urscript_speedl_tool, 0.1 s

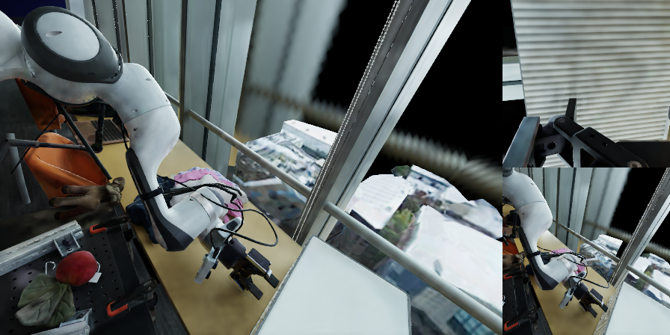R 160 534 282, 80 25 -54, -21 97 14, 88. Camera 578, 11 51 86, 98 -21 0

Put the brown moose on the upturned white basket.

speedl(in_tool([0.002, -0.006, -0.033, -0.14, -0.01, 0.00]), a=5)
rq_move(0)
